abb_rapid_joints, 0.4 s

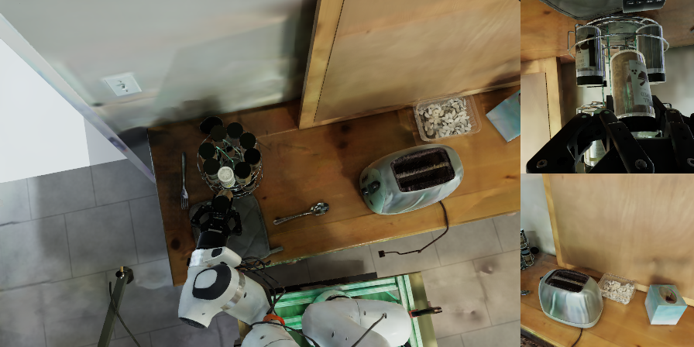R joints -8 -26 73 -154 -66 134 139, 357 286 140, 88 -27 -39, 31 95 5, 43. Camera 121 218 1448, 22 -3 -97, -13 -99 0
MoveAbsJ [-7.6,-26.2,72.7,-154.3,-65.7,133.9,139.4], vmax, fine, tool0;
g_MoveTo 43.5;

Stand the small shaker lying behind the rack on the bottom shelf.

MoveAbsJ [-7.6,-27.1,72.5,-154.7,-65.9,134.1,139.6], vmax, fine, tool0;
g_MoveTo 3.7;
